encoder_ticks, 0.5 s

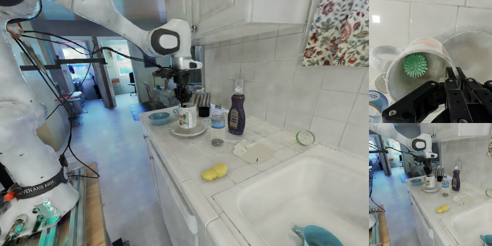R joints -9 3 8 -116 1 119 2, 560 -2 170, -1 2 -100, 3 100 2, 7. Camera 217 -602 376, 46 80 -38, 85 -52 -7
1946,2084,2144,727,2057,3397,2066,7

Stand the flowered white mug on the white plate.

1989,2160,2174,800,2025,3407,2101,0
